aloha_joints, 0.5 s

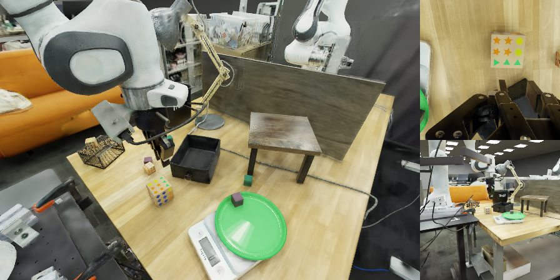R joints -1 3 -5 -158 1 163 0, 391 -47 140, 2 0 -100, 17 99 1, 29. Camera 197 -388 476, 61 52 -60, 65 -76 -1
[-0.025, 0.054, -0.091, -2.763, 0.024, 2.841, 0.008, 0.34]

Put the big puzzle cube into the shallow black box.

[-0.024, 0.121, -0.081, -2.821, 0.054, 2.955, -0.021, 1.00]
